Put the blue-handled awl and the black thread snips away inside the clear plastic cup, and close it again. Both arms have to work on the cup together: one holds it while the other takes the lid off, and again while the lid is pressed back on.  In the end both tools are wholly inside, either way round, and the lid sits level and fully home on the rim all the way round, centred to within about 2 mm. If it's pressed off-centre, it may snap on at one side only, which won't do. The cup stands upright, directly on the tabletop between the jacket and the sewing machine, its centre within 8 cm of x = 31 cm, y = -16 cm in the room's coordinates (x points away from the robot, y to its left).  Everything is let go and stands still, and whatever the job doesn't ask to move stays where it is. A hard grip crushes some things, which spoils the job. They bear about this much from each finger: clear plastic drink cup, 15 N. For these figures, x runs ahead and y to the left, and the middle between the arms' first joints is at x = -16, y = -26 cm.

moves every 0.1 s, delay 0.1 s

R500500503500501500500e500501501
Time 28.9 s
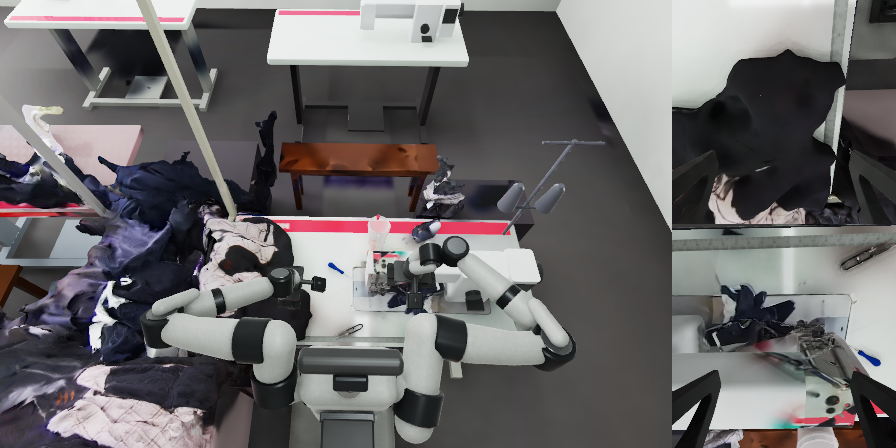C559 R553766353499600499400499505089e612703293 L465788354501600499494499400089e407700305

R501500512501505501500e499504503
R504499525503509502500e498508506
R506499537504513503500e497512510
R506500547504517504500e495516515
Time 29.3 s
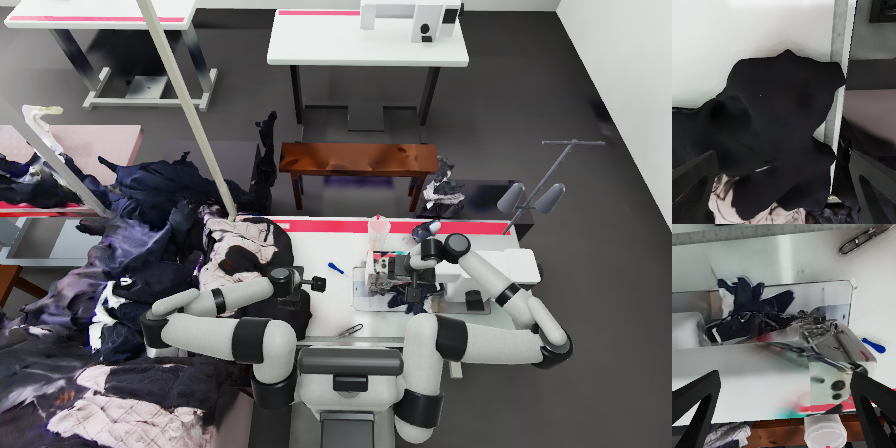C559 R555765360497600502401497514089e612705295 L465788354501600499494499400089e407700305

R506500553504519505500e492518519
R506501557504521505500e490519522
R505502559503523505500e486518526
R503505558501523505500e482518529
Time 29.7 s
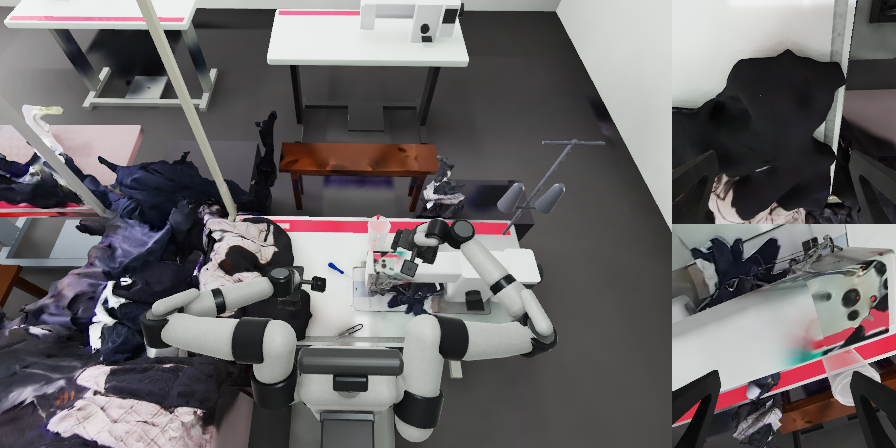C559 R559766381492599508410489542089e608712303 L465788354501600499494499400089e407700305

R500507556500522505500e479516532
R496510553499522504500e475513533
R492513549497521503500e471510534
R488514544496520502500e468506534
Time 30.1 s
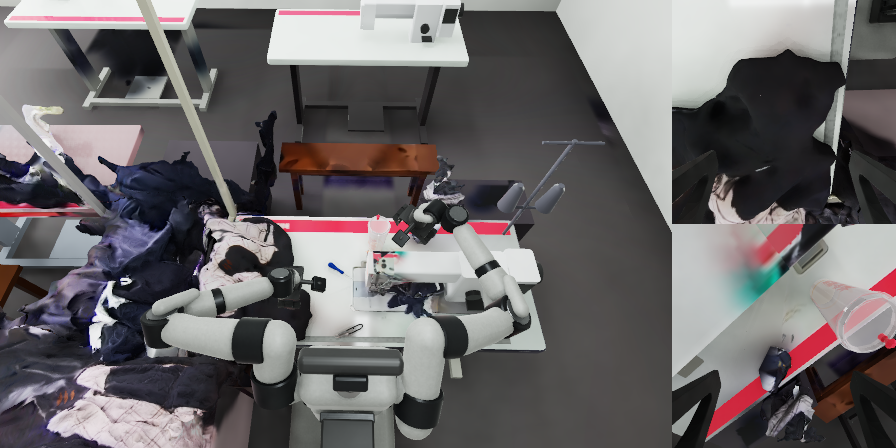C559 R561771404490599510429486569089e600718315 L465788354501600499494499400089e407700305

R485513539496519501500e466503532
R483512532496516499500e465500529
R481512526496514498500e465497527
R481511521495513497500e465495523
